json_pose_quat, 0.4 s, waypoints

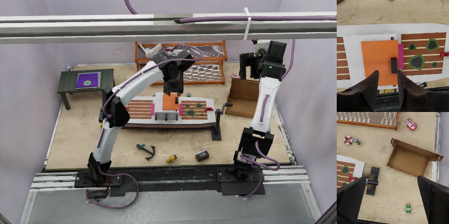R 279 -342 363, 85 12 -52, 15 -99 0, 87. L 282 -27 248, 54 -8 -84, -9 -100 4, 30. Camera -638 29 1172, 66 -2 -75, -4 -100 0
{"right": {"position": [0.279, -0.342, 0.363], "rotation": [0.035, -0.869, -0.064, -0.490], "gripper": 0.087}, "left": {"position": [0.282, -0.027, 0.248], "rotation": [0.030, 0.958, -0.037, 0.282], "gripper": 0.030}}

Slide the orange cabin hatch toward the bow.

{"right": {"position": [0.279, -0.341, 0.363], "rotation": [0.035, -0.869, -0.061, -0.489]}, "left": {"position": [0.281, -0.035, 0.242], "rotation": [0.010, 0.959, -0.024, 0.282]}}
